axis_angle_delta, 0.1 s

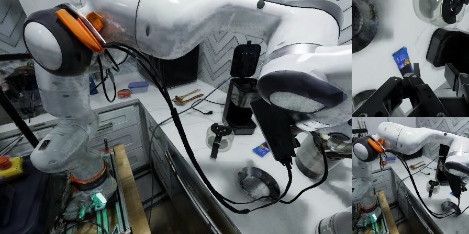R 578 -297 202, 33 48 -81, 18 82 55, 40. Camera 151 -486 519, 36 73 -57, 89 -46 -2

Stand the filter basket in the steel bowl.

position: 2.2 4.7 2.9; rotation: -0.83 0.00 0.56 8.9; gripper: 4.2
